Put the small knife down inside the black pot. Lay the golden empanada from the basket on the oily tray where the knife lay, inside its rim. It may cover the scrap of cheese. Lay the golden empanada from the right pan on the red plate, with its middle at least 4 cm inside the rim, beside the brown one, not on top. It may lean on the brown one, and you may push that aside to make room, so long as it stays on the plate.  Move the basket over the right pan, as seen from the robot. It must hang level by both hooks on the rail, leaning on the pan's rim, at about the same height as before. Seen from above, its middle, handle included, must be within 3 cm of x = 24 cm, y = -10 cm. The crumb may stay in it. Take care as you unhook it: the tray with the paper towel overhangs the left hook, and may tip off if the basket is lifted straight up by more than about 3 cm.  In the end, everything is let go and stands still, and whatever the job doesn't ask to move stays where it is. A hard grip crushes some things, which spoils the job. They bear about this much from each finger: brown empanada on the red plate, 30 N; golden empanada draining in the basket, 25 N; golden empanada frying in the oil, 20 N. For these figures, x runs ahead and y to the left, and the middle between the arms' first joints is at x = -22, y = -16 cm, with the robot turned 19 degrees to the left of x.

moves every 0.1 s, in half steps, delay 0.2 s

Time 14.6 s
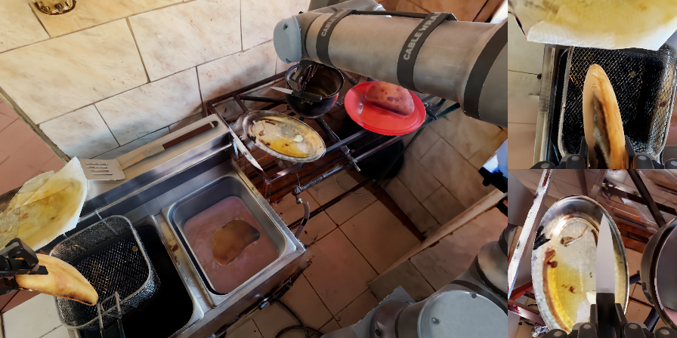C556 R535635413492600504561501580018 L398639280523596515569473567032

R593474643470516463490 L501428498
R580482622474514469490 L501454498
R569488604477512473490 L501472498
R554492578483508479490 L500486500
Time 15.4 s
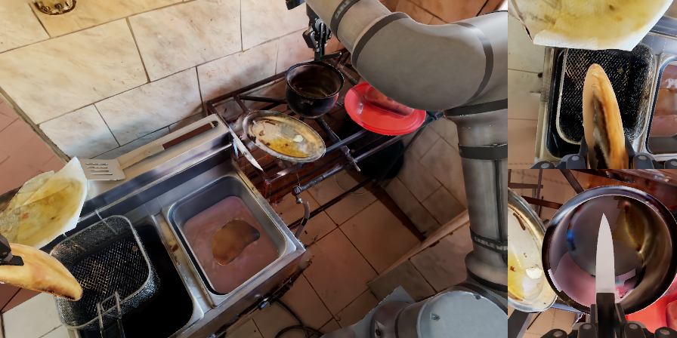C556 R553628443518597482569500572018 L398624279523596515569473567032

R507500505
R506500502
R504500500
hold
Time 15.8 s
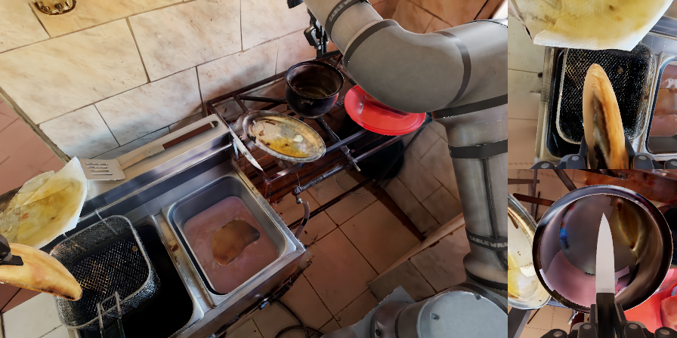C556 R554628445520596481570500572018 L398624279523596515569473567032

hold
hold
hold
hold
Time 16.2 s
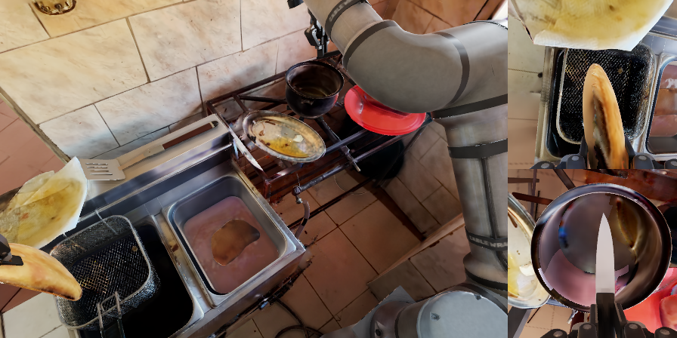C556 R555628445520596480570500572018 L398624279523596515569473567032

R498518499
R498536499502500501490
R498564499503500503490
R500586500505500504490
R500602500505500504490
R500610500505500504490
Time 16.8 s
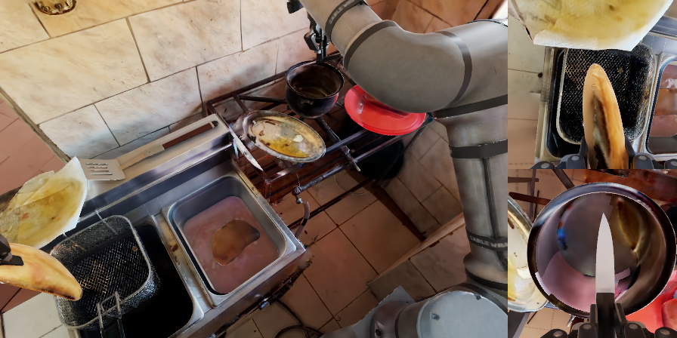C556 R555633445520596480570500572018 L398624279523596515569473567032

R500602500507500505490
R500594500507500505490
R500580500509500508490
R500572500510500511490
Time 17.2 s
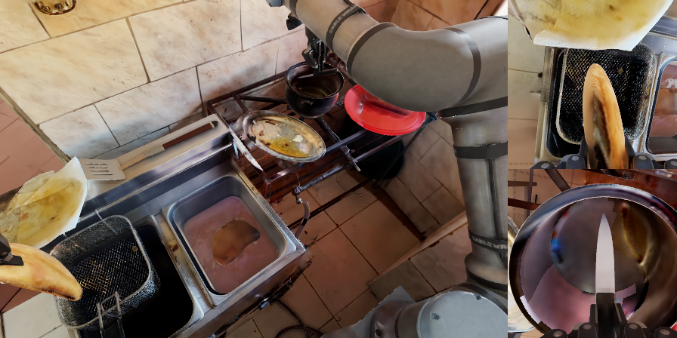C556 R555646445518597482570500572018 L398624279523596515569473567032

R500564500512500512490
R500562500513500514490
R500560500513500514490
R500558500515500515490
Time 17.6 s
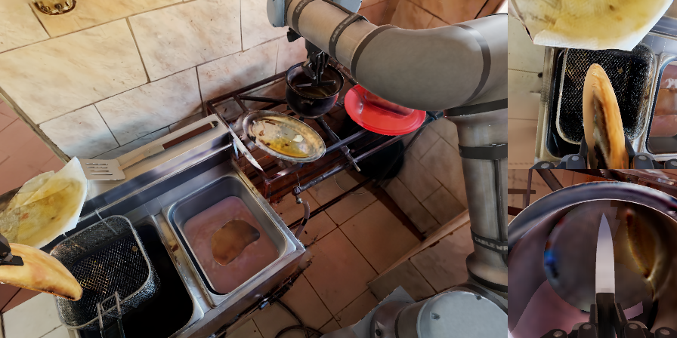C556 R555656445515598486570500572018 L398624279523596515569473567032

R500554500513500514490 L516500513498506504500
R500548500514500513490 L531498524498514506500
R500544500514500513490 L559498550494528513500
R498540499514500513490 L584498573493540521500
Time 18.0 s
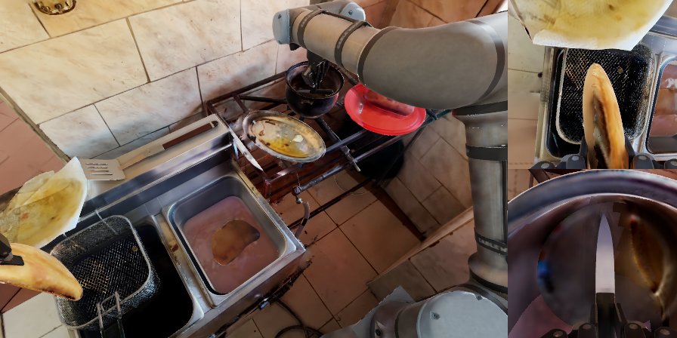C556 R555663444509599491570500572018 L399624280523596514570473566032

R498536499512500512490 L614498599492556529500
R498532499512500512490 L637498618489568535500
R500522500509500510490 L654498632488576538500
R500514500506500507490 L664498640486580542500
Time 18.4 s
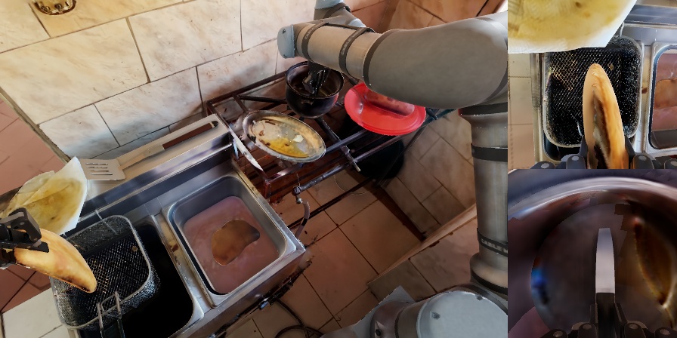C556 R555669444504600496570500572018 L408624288518598508581481555032

R500506500505500504524 L668498645488584543500
R499500502503500503524 L671498648487586545500
R499498502502500501524 L672498651494584545500
R497496501502500501524 L674500651497582547500
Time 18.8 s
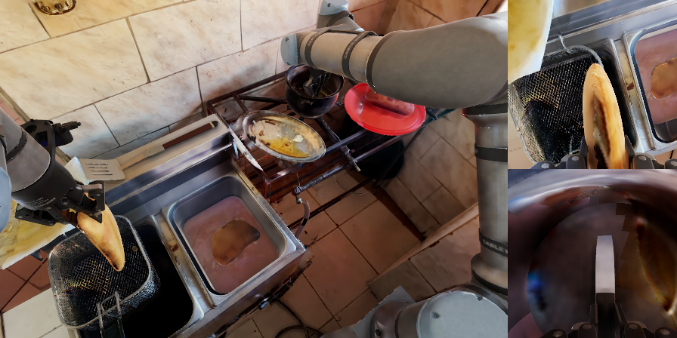C556 R555672444501600499570500572018 L427624304503600499596498527032

R497476501502500501515 L676500652505578548500
R497458501 L676502652514576549500
R497422501 L676502652517576551500
R500392500 L675502654522576551500
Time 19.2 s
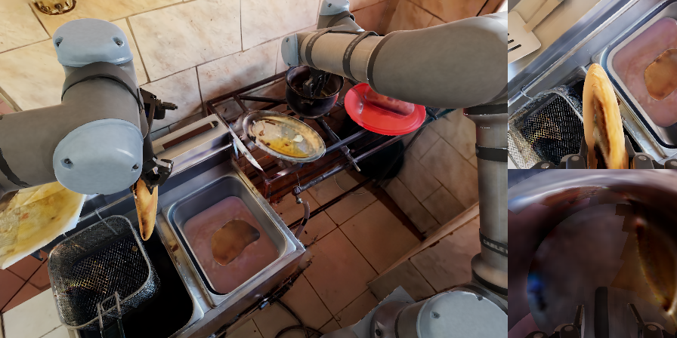C556 R555671444500600500570500572042 L447625322483599500598517492032

R499362502 L675504654522576551500
R500344500 L677506655523576552500
R509334495 L678508653526574550500
R516330487 L678510653529570549500
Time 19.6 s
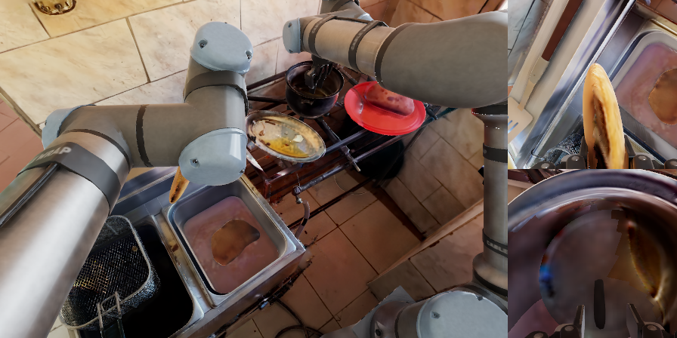C556 R555659444500600500570500572042 L468625341465592516585539465032

R547340468498506499505 L679514651534560547500
R574352449498512499505 L677516650538552543500
R604372430498516499509 L677522650543544541500
R626390415500520500509 L678524649546542540500
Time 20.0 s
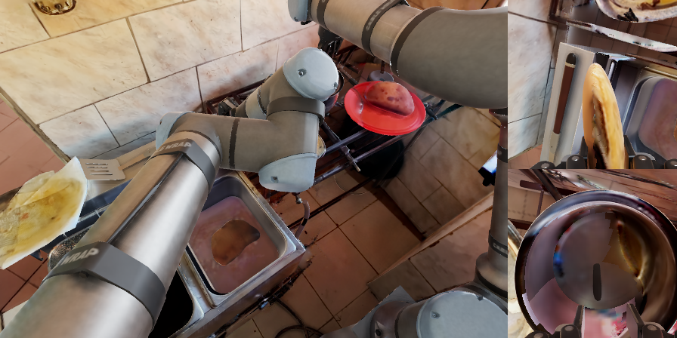C556 R557640443500600500570500571042 L489627360455581538562559448032

R640404403498522499508 L670534645549540538500
R646414400500522500508 L662542640551540539500
R641422402498520499507 L637558627542534533500
R634428406498520499507 L615570613536528528500
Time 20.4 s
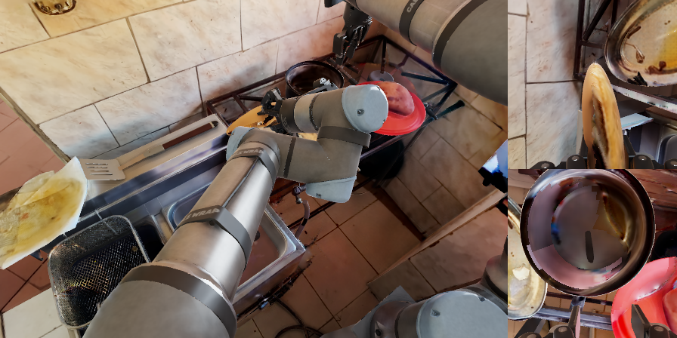C556 R571625434500600500575500566050 L510630378452563561541577452032

R616440417498516499505 L578590592524518519500
R601448428500514500505 L551608579515510511500
R578460446500512500500 L523620562508506506500
R559470458500508500500 L504626552
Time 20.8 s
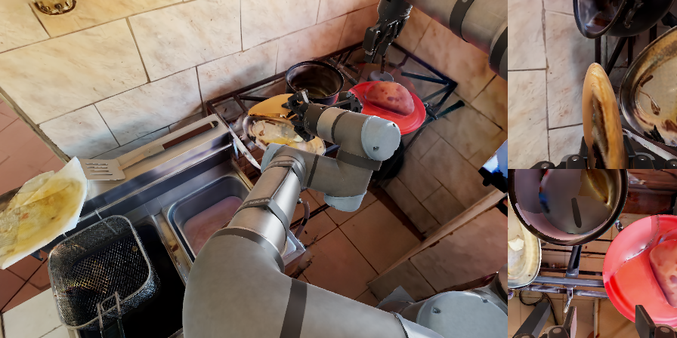C556 R587616423500600500581500559057 L525638393454547575525588460032

R538480473500506500500 L493616541
R522488484 L488606534
R510494491 L487586525
R504498495 L489572521
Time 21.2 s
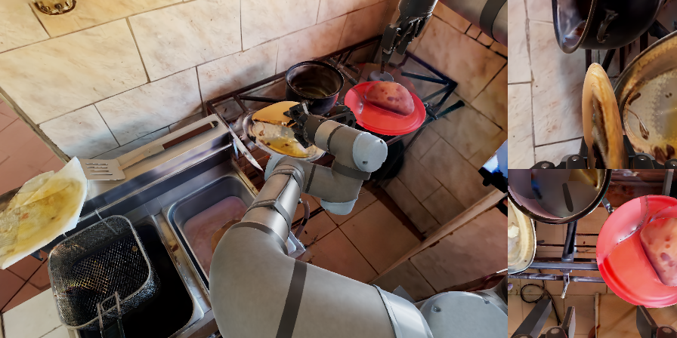C556 R595612417500600500583500556059 L526652399454544577523590462032

L491558516
L493550512
L494538508493500495515
L496528505486500492515
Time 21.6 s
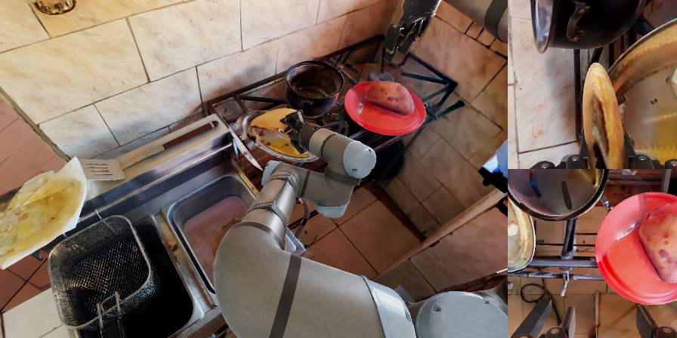C556 R596612416500600500583500556059 L525662402454544577523590462032

L502528496480500487521
L506530485474500484521
L516526472474500484512
L522524459476500485506
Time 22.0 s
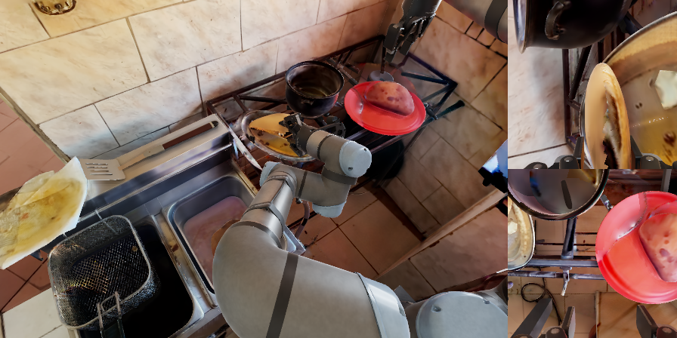C556 R596612416500600500583500555059 L525667402456549575525587458044

L529516447481500489500
L535508439486500492500
L540484432492500494500
L541464431
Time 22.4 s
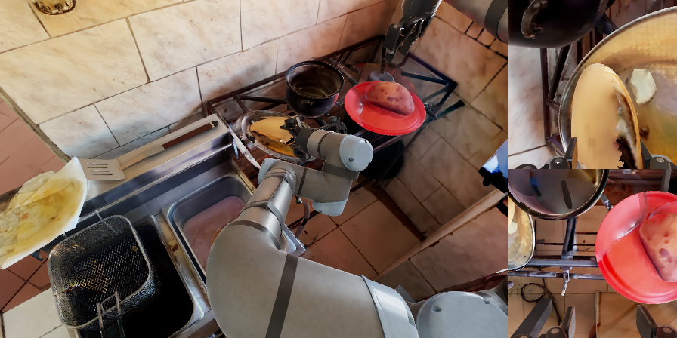C556 R596612416500600500583500555059 L527670398459559569530581449053

L538432438
L532406446
L525382456
L520366465
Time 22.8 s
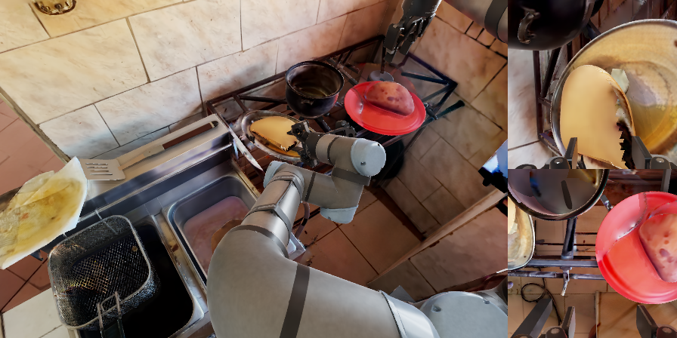C556 R596612416500600500583500555059 L532667390460562568532579447053

L516368472
L512374477
L510398482
L506420485
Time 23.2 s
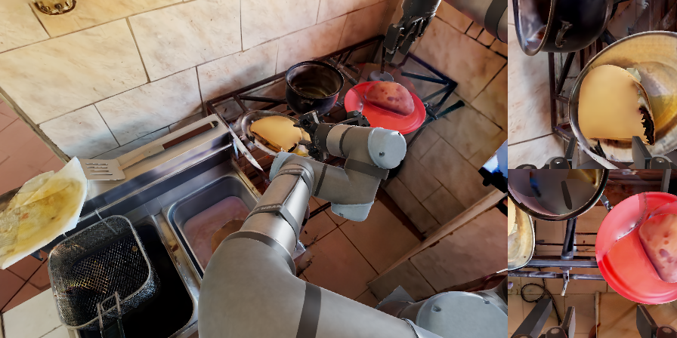C556 R596612416500600500583500555059 L535652386460562568532579447053

L504446491
L502466494
L502480496
L501488498
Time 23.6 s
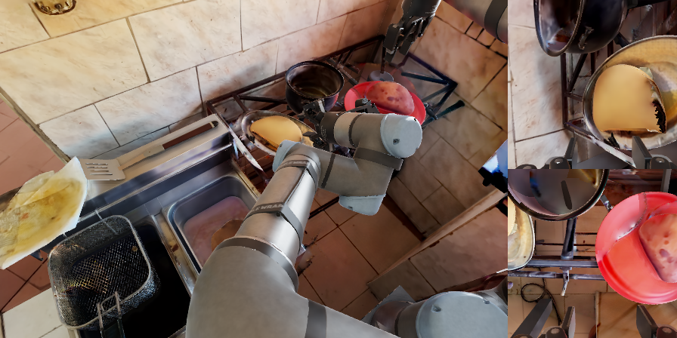C556 R596612416500600500583500555059 L536642384460562568532579447053

L500492500
L500494500
hold
hold
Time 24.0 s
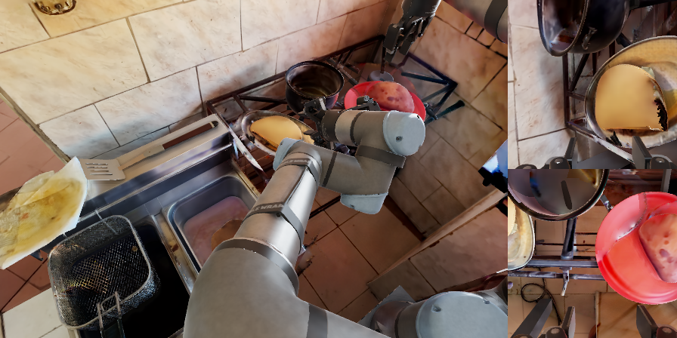C556 R596612416500600500583500555059 L536640384460562568532579447053

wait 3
L486496487502494496500
L471490477503488493500
R486504487498506499500 L441478450505476483505
R472506475499512497500 L413468430507468475505
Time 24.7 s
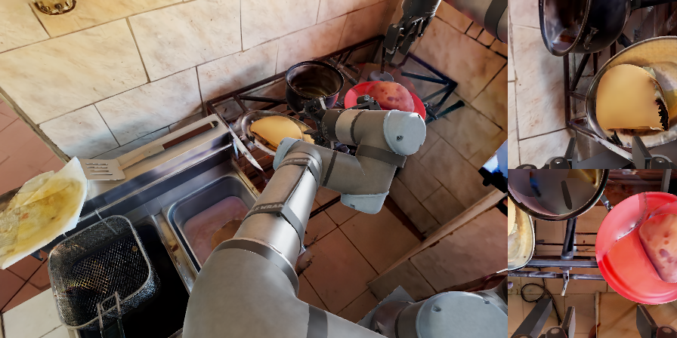C556 R596612416500600500583500555059 L535640383460562568533579447053

R443514449501524494507 L383456404511456465509
R417516429501534492507 L362448386512448457509
R387524403503546488512 L347446371514442454509
R365530385504556486512 L338446360514438452507
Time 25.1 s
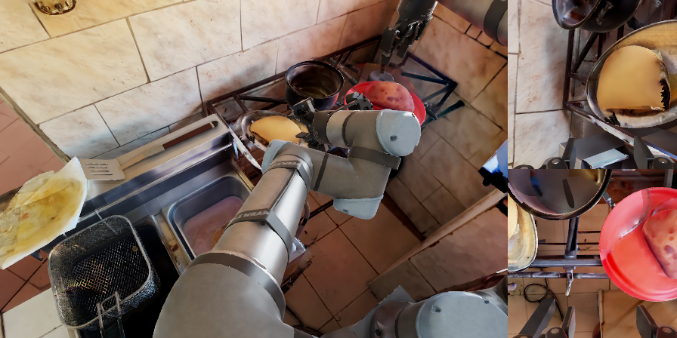C556 R593613414501600499586500551059 L526636376458564564546576455057

R349534371505562485512 L336452351514438452508
R340538361505566483511 L334458344514438452507
R337542358505568483512 L337468338515436450505
R333546356506568481511 L338476334515434450500
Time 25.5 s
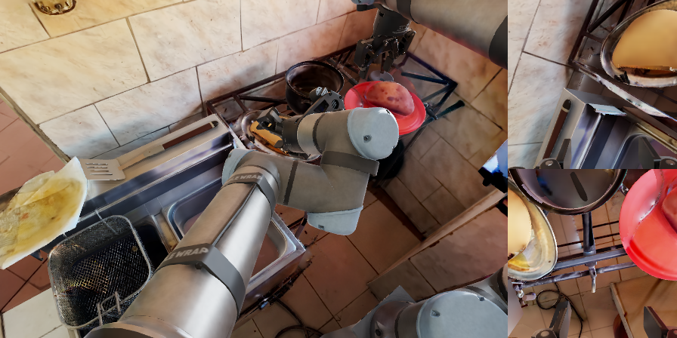C556 R578617401507600499595494532071 L507629360456569558569567474064

R333552356506570481511 L341484329513434449500
R335556357506568481510 L344492326513434449500
R336562355502568481506 L348498323513436449500
R338568356498566484505 L350504322515436450500
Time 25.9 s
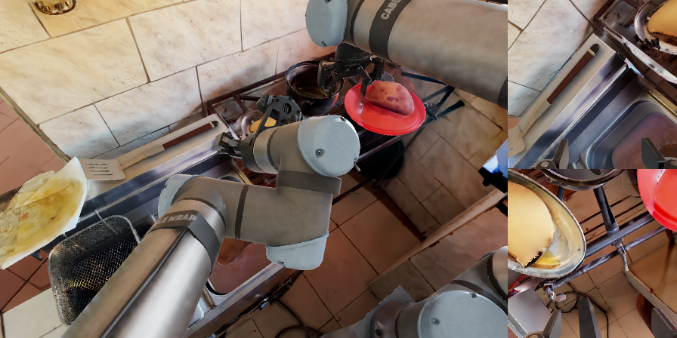C556 R557622384514599498599486504082 L487625341456575550586551499068

R340574357496564485500 L353508321515438450500
R340578357494564484500 L356512320514438452500
R341586359494562484500 L362520321514440452500
R343590360494562484500 L370528322514440452500
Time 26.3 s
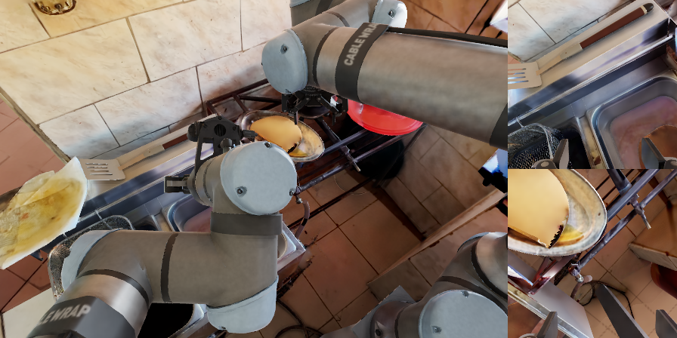C556 R537630367520598493595479476087 L469624319460581544591532525068

R343594360494562484500 L384538330512452462500
R343596360493562486500 L396546337509462469500
R346604366491562485500 L409558343505472478500
R350612372491562485500 L418566347505480485500
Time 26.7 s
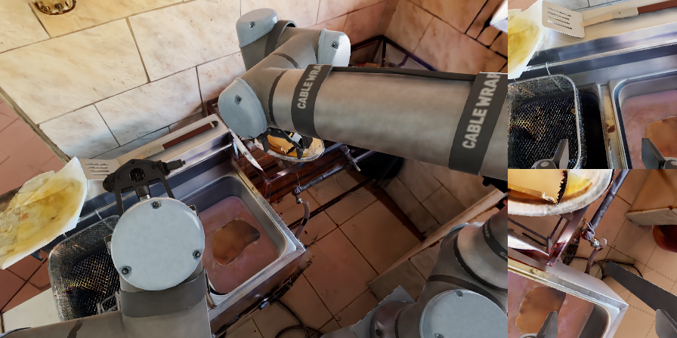C556 R518641351523596485584473454087 L452627298466585540587513548068

R368624393492554488500 L426572353504484486500
R382636410494544489500 L433576358503486488500
R406648435495532491500 L443572375502488490500
R424658454496522494500 L450566389503490493500
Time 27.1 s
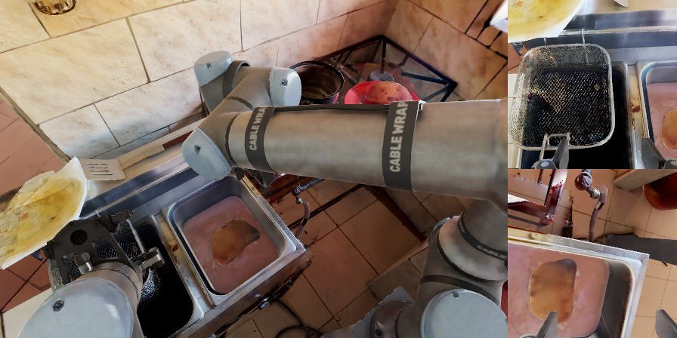C556 R500654336523594476568466435087 L441634280469587538582505557068

R440662472497514497500 L463552414502492494500
R452664486499510497500 L472542433502494494500
R464648493498506499500 L481528457
R471634496 L490518474
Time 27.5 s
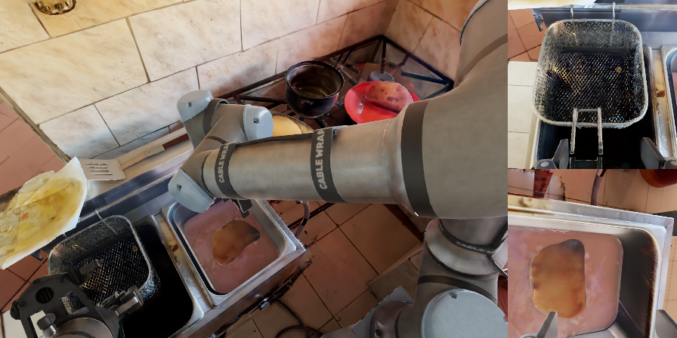C556 R490672330523593472560463429087 L435641266470588538579501561068

R478606499 L496512485
R485582500500502500500 L499506493
R489554500 L502504496
R494532499 L501504498
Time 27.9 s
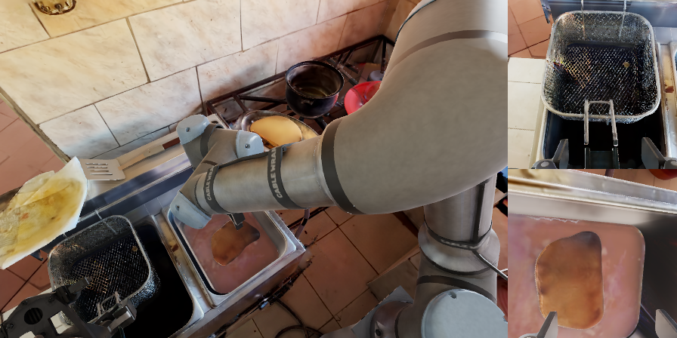C556 R486688329523593471558463428087 L433644262470588538579500562068

R496518498
R498508499
R501504498
hold
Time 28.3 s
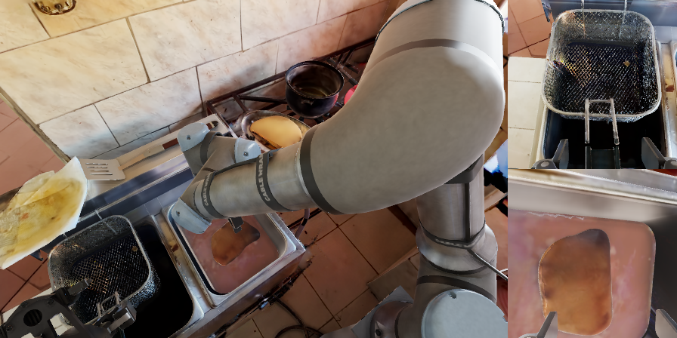C556 R485693329523593471558463427087 L433644262471588538579500562068

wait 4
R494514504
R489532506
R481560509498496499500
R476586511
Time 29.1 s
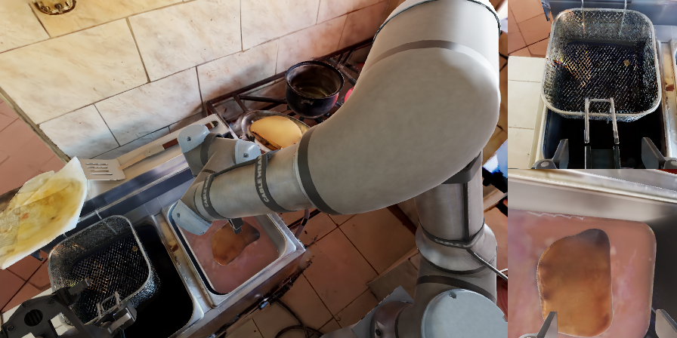C556 R485694329523593471558463427087 L433644262471588538579500562068

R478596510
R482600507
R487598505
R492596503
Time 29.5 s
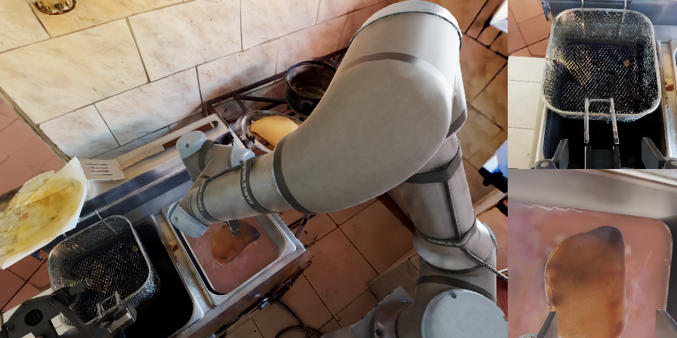C556 R483703330524593471559462428087 L433644262471588538579500562068

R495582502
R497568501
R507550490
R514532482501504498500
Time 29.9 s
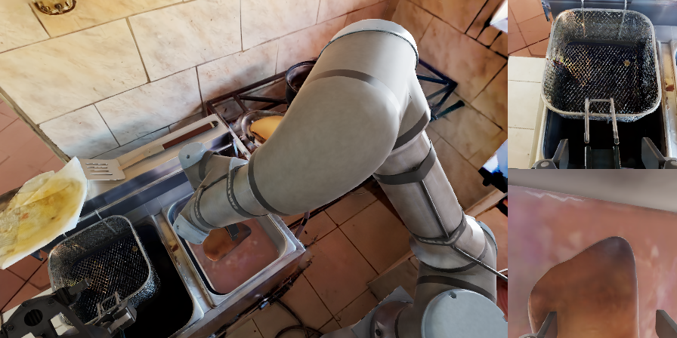C556 R481714330524593471559462429088 L433644262471588538579500562068

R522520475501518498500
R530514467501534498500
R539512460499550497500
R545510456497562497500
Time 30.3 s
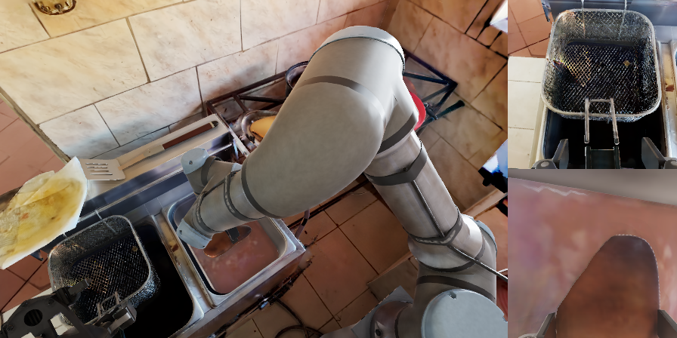C556 R481718330522593471557463427088 L433644262471588538579500562068

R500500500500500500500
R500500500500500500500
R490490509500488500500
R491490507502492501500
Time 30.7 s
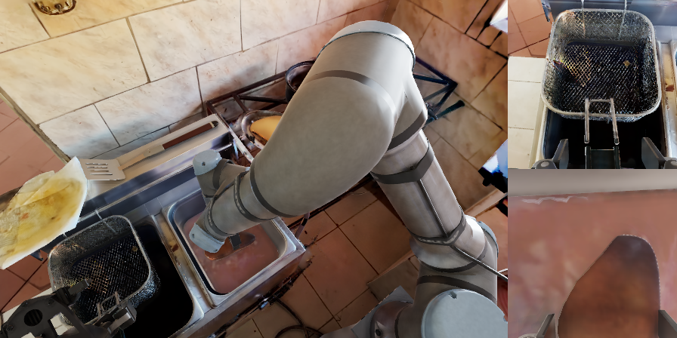C556 R484718326517593467545463418088 L433644262471588538579500562068

R491488505
R494490504
R495492502
R497494503
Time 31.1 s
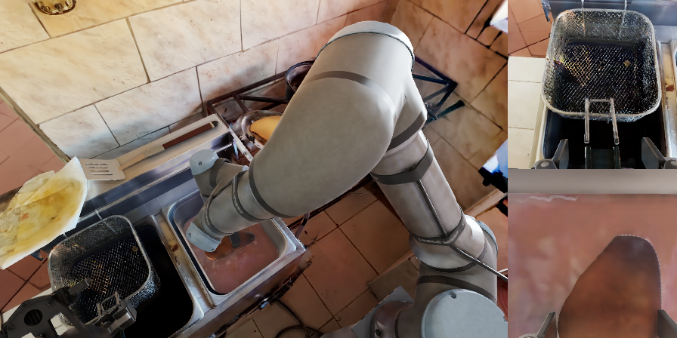C556 R483717327518593468548463420088 L433644262471588538579500562068

R497496501
hold
hold
hold
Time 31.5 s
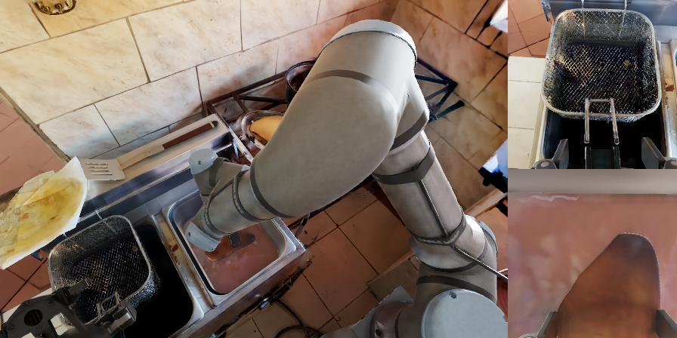C556 R483716327518593469548464420087 L433644262471588538579500562068

hold
hold
hold
hold
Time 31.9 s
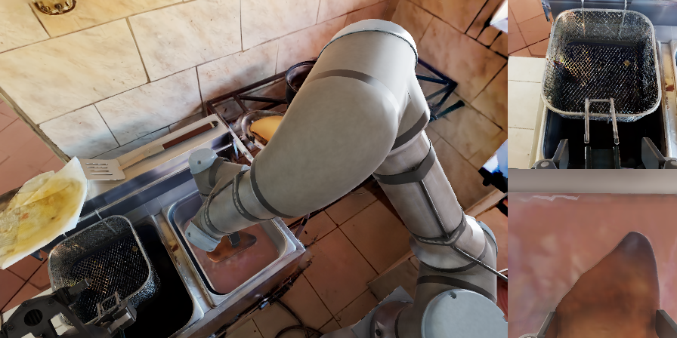C556 R483716327518593469548464420087 L433644262471588538579500562068

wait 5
R500486500
R500472500
R500452500
R500438500
R500420500498498499500
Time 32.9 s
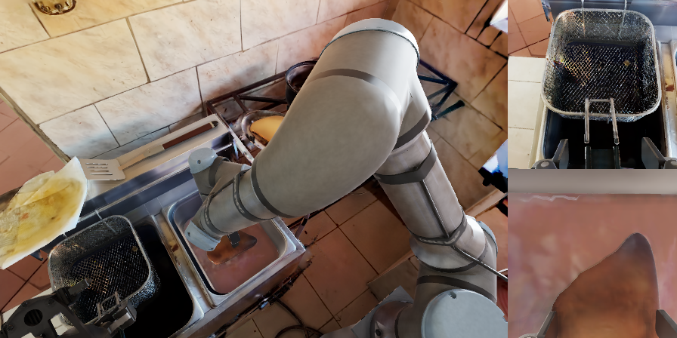C556 R483715327518593469548464420087 L433644262471588538579500562068

R499406497
R499404497497496497500
R496404498
R496418498
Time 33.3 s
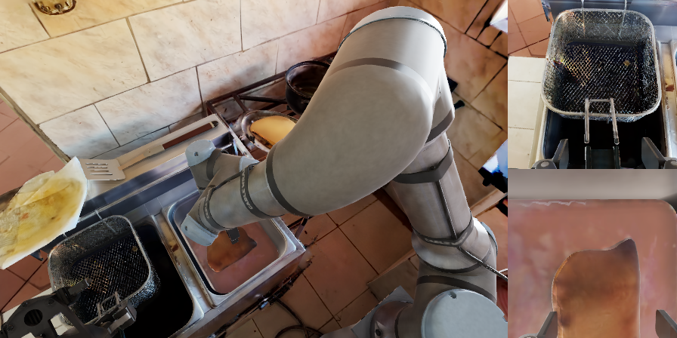C556 R483705327519593468548463421087 L433644262471588538579500562068

R498434499
R498454499
R500472500
R500484500
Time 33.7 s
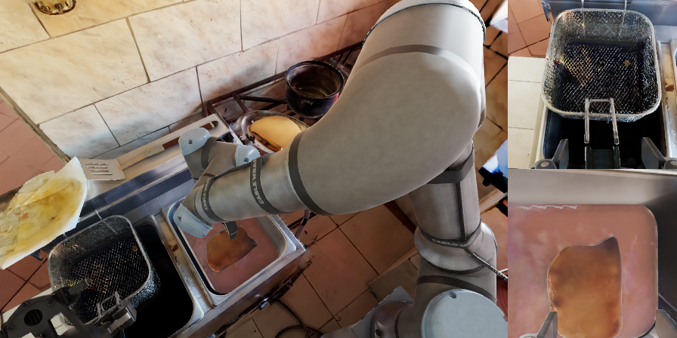C556 R482696327520593468549462421087 L433644262471588538579500562068

R500492500
R500494500
hold
hold
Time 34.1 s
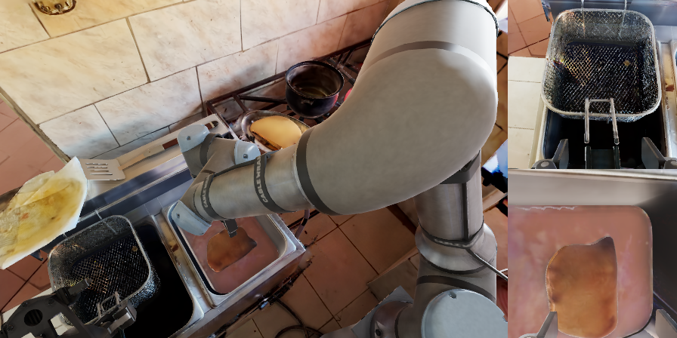C556 R482694327520593468549462421087 L433644262471588538579500562069

hold
hold
hold
hold
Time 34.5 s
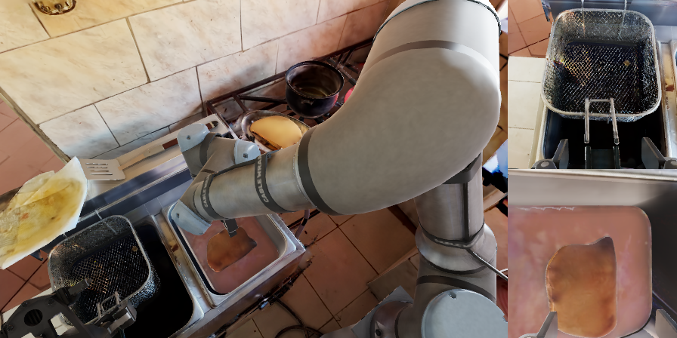C556 R482693327520593468549462421087 L433644262471588538579500562069

R493520501498498499500
R488538502496498498500
R481566503493496495500
R476590505492496494500
R479600504492496494500
R483602504493498495500
R488600502
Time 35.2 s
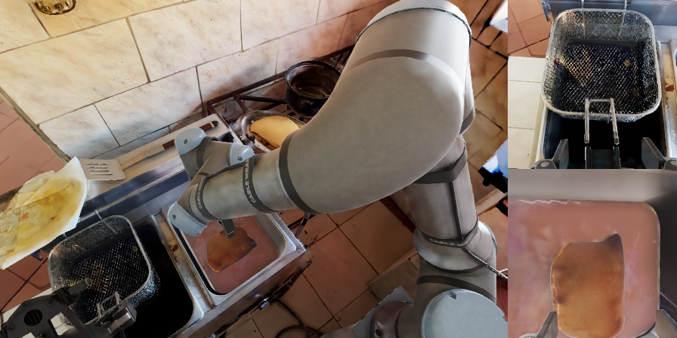C556 R480701327522591466550460423087 L433644262471588538579500562069

R495598502
R497584501
R500572500
R502550501
